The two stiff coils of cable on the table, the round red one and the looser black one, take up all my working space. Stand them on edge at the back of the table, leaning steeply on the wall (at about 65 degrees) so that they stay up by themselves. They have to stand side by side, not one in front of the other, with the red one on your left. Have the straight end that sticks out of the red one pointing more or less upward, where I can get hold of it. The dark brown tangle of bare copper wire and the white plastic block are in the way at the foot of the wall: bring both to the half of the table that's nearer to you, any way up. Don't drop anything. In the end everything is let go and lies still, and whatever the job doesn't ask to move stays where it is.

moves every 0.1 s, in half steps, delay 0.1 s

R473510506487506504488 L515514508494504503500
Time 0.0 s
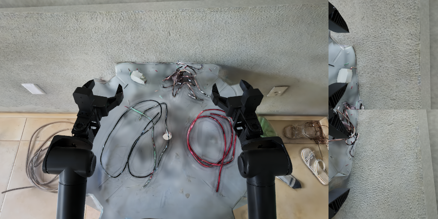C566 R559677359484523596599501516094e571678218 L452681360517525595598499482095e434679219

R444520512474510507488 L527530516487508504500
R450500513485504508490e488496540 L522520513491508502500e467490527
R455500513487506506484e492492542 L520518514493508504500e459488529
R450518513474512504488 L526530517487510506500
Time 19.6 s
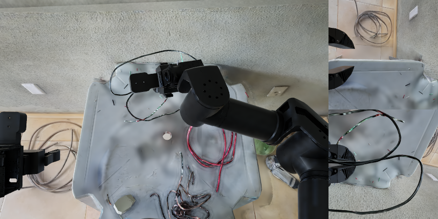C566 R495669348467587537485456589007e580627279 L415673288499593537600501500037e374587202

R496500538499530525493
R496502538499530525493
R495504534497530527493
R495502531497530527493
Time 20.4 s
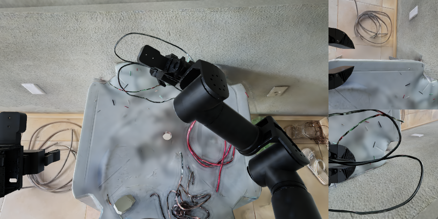C566 R493668363457573553540463584007e569644274 L415673288499593537600501500037e374587202

R506500522496530528493
R509500519494530527493e471528480
R511500515493528528493e476524482
R515494516496528528493
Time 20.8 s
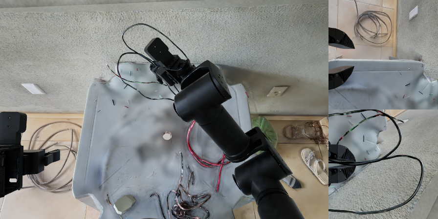C566 R494668368455565562566477572007e561651269 L415673288499593537600501500037e374587202

R516492512496530528493
R519492510496530528493
R529488512497530527493
R533488510497530527493
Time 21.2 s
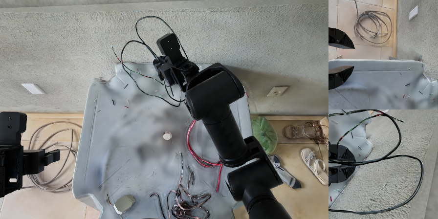C566 R497666370457559569581492558007e558655265 L415673288499593537600501500037e374587202

R536486508497530527493 L528502507500504500500
R539486508497530527493 L557502516500508500500
R541488507499528525493 L574504517500510500500
R541490504500526524493 L573504518500510500500
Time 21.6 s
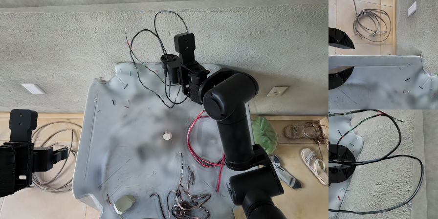C566 R505663372463551577592512536007e560659261 L424674291500593538600501496037e373593209

R531494502501518516493 L553504511500508497500
R534496502501520516493 L552502513501506499500
R540492502502524520493 L560502516501506501500
R533498500499518514493 L558504510499508499500
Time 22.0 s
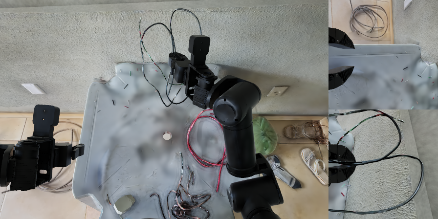C566 R511661372468547583595522524007e561663257 L434675293502593538600501492037e372602218

R535500501501520516493 L555502513499508499500
R545498503503526519493e514520471 L561502518500508500500
R537506499501520513493e520516477 L555502513501506499500
R538508501502520511493 L553504511499506499500
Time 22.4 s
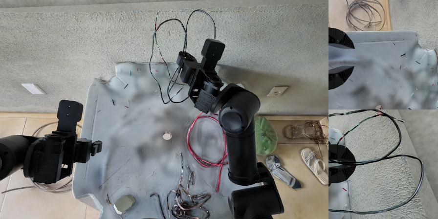C566 R519660372476543587594534509007e562666252 L446675296504593537599501486037e375616230

R544508501505524517493 L560504516500508500500
R537512499502520514493 L553504511500508500500
R540518499502522511493e524512476 L550504511500506500500
R547520504506526513493e530514473 L560504516500508500500e534520556
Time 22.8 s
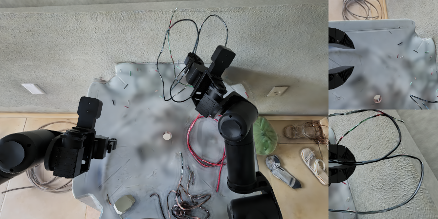C566 R527661373486538591590543495007e562670246 L457676299506593537598501482037e381625241

R538530501504520507493 L552502513499508499500e526502547
R527534500502518509493 L536500513
R528532504504520510493e512506484 L533502510500504500500
R524538503502516509493e523504490 L532504506
